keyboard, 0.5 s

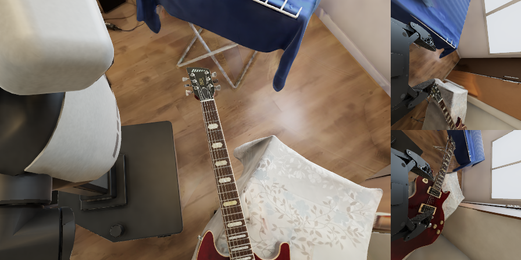R 58 541 -204, 68 60 43, 55 -2 -84, 92. L -51 548 648, 80 56 -24, -25 -6 -97, 86. Camera 749, 0 95 31, 100 0 0

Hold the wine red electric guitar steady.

R> d4 f12 w24 k1 q5 j1 x6 L> d4 f16 s8 k3 q1 x10
